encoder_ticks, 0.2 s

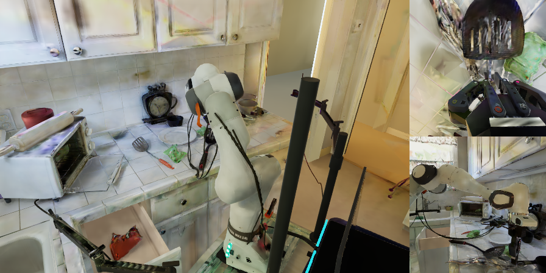R joints -14 38 -37 -86 14 114 19, 479 -493 19, -15 -6 -99, 92 34 -16, 20. Camera -324 661 721, 54 -70 -47, -79 -61 0
1885,2476,1623,1070,2206,3349,2264,20

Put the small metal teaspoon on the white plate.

1885,2473,1623,1059,2208,3356,2263,20
